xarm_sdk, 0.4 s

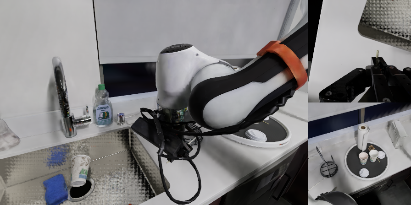R 446 351 94, 9 -12 -99, 90 43 3, 3. Camera 125 554 450, 85 -35 -40, -37 -93 5
arm.set_servo_cartesian([445.7, 351.0, 94.1, 178.4, 8.5, 115.2])
arm.set_gripper_position(27)

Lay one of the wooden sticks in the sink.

arm.set_servo_cartesian([485.7, 419.1, 68.8, 178.7, 7.6, 129.1])
arm.set_gripper_position(0)
